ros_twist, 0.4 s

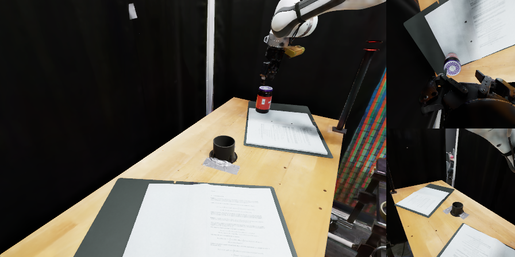R 703 -325 172, 10 1 -99, 5 100 1, 88. Camera 358 661 474, 55 -67 -50, -77 -63 -1

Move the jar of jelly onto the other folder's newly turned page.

twist: {linear: {x: 0.001, y: -0.032, z: 0.000}, angular: {x: -0.02, y: -0.02, z: 0.05}}
gripper: {position: 0.088}
